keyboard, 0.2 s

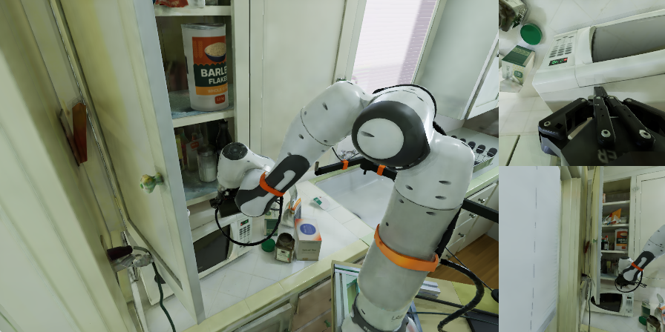R -89 648 759, -14 92 36, -93 0 -36, 0. Camera 940, 0 51 86, 100 0 0

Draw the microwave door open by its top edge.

> f1
